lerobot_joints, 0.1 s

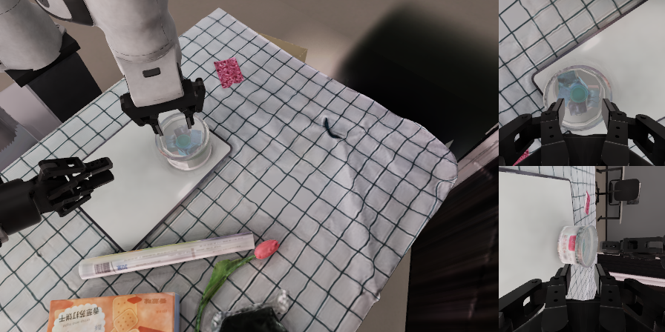R joints 7 29 20 -130 115 128 61, 456 153 105, 17 93 -33, 5 32 95, 30. L joints -9 7 15 -141 -6 150 -3, 481 300 117, 2 -2 -100, -52 -86 1, 45. Camera 808 142 621, -30 33 -90, 75 67 0
{"right_j1.pos": 7.3, "right_j2.pos": 29.3, "right_j3.pos": 19.9, "right_j4.pos": -130.2, "right_j5.pos": 115.1, "right_j6.pos": 128.3, "right_j7.pos": 61.2, "right_grip.pos": 35, "left_j1.pos": -8.9, "left_j2.pos": 7.1, "left_j3.pos": 14.5, "left_j4.pos": -141.4, "left_j5.pos": -6.1, "left_j6.pos": 149.5, "left_j7.pos": -2.9, "left_grip.pos": 53}

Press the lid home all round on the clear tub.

{"right_j1.pos": 7.3, "right_j2.pos": 29.3, "right_j3.pos": 19.9, "right_j4.pos": -130.2, "right_j5.pos": 115.1, "right_j6.pos": 128.3, "right_j7.pos": 61.2, "right_grip.pos": 35, "left_j1.pos": -9.4, "left_j2.pos": 6.9, "left_j3.pos": 14.9, "left_j4.pos": -141.1, "left_j5.pos": -3.8, "left_j6.pos": 147.7, "left_j7.pos": -5.6, "left_grip.pos": 53}
